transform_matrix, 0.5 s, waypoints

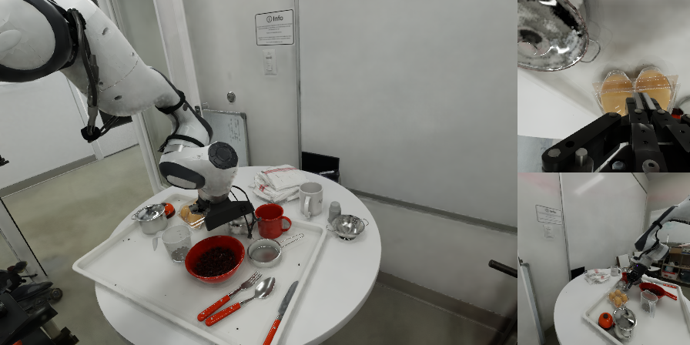R 657 67 89, 26 56 -79, -91 42 1, 0. Camera 149 -517 598, 72 52 -46, 54 -84 -9
matrix: -0.336 -0.907 0.256 0.657 -0.714 0.422 0.559 0.067 -0.615 0.005 -0.789 0.089; gripper: 0.000

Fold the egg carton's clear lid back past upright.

matrix: -0.320 -0.910 0.262 0.660 -0.695 0.414 0.588 0.070 -0.644 0.006 -0.765 0.051
